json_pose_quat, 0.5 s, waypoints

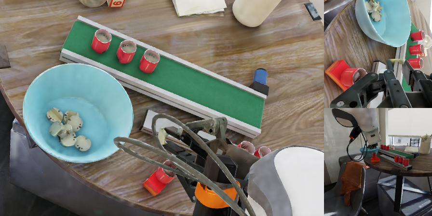R 529 -248 112, 67 41 -62, 70 -8 71, 22. Camera 298 0 711, 40 -34 -85, -14 -94 31
{"arm": {"position": [0.529, -0.248, 0.112], "rotation": [0.125, 0.602, 0.668, 0.419], "gripper": 0.022}}

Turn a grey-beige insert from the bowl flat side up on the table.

{"arm": {"position": [0.500, -0.301, 0.101], "rotation": [-0.020, 0.750, 0.421, 0.510], "gripper": 0.000}}
